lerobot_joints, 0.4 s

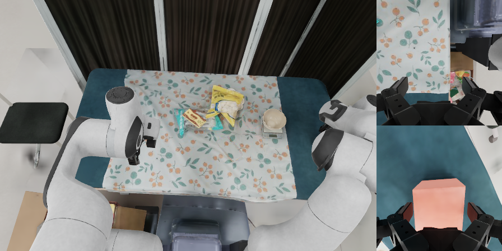R joints -24 35 -12 -105 9 138 -56, 526 -625 60, -1 0 -100, -50 -86 1, 85. L joints -1 -39 0 -153 0 112 46, 325 241 295, -4 1 -100, -100 4 4, 85. Camera -20 57 1113, 49 1 -87, 4 -100 1
{"right_j1.pos": -24.4, "right_j2.pos": 34.6, "right_j3.pos": -11.8, "right_j4.pos": -104.9, "right_j5.pos": 9.3, "right_j6.pos": 138.3, "right_j7.pos": -55.9, "right_grip.pos": 100, "left_j1.pos": -1.0, "left_j2.pos": -39.4, "left_j3.pos": -0.3, "left_j4.pos": -153.4, "left_j5.pos": 0.4, "left_j6.pos": 111.7, "left_j7.pos": 45.5, "left_grip.pos": 100}

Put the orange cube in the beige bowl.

{"right_j1.pos": -24.9, "right_j2.pos": 35.9, "right_j3.pos": -11.3, "right_j4.pos": -104.5, "right_j5.pos": 10.1, "right_j6.pos": 139.3, "right_j7.pos": -56.4, "right_grip.pos": 100, "left_j1.pos": -1.0, "left_j2.pos": -39.4, "left_j3.pos": -0.3, "left_j4.pos": -153.4, "left_j5.pos": 0.4, "left_j6.pos": 111.7, "left_j7.pos": 45.5, "left_grip.pos": 100}
